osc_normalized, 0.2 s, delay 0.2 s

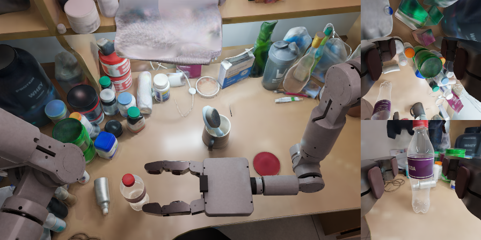R 301 107 173, 15 99 -7, 99 -15 -4, 101. L 441 436 249, 28 0 -96, 96 -2 28, 102. Camera 71 50 991, 46 -7 -88, -15 -99 0

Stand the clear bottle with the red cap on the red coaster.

[0.013, 0.046, 0.009, 0.000, 0.000, 0.000, -1.00, 0.000, 0.000, 0.000, 0.000, 0.000, 0.000, -1.00]
